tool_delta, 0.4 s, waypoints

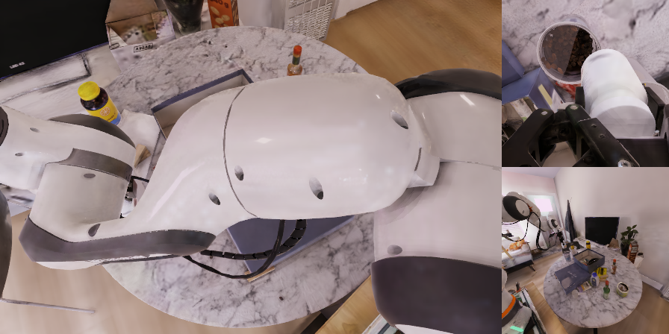R -288 629 248, 2 99 17, -100 2 -3, 55. Camera 884, -1 89 45, 100 1 0

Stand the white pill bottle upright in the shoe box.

R355449556493503473460
